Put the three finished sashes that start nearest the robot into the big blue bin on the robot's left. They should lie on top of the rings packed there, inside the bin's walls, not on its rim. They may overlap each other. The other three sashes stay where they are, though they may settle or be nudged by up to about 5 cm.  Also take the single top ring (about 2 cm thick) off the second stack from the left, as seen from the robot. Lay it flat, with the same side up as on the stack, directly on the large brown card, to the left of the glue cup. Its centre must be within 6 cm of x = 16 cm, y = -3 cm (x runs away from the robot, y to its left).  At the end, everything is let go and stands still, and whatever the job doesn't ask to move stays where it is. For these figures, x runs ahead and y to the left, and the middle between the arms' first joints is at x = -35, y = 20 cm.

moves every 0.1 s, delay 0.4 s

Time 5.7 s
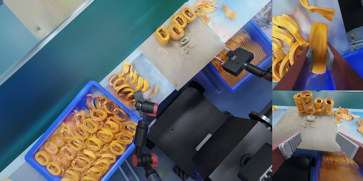C588 R615851315443565551567500574070e714828243 L506867244508600504529501404016e501810172

L501462502
L500480501
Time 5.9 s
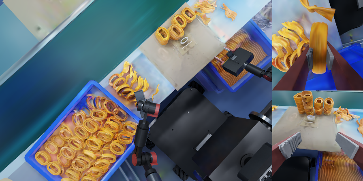C588 R615851315443565551567500574070e714828243 L507860244508600504529501404016e500808174

L500496500
hold
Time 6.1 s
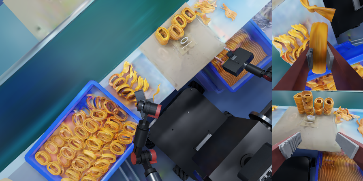C588 R615851315443565551567500574070e714828243 L508848244508600504529501404016e499802177

hold
hold
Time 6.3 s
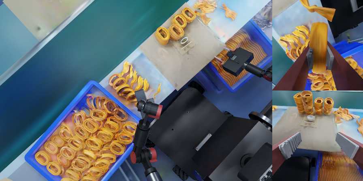C588 R615851315443565551567500574070e714828243 L508839244508600504529502404016e499798179

L489500489
L478499478500499500490
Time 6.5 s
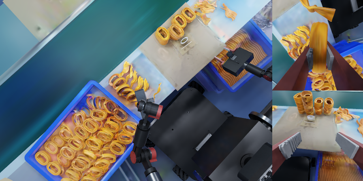C588 R615851315443565551567500574070e714828243 L508838244508600504529502404016e499797179

L467500466500497501490
L459500457500497500490
L455500453499497500490
L454500453499496500490
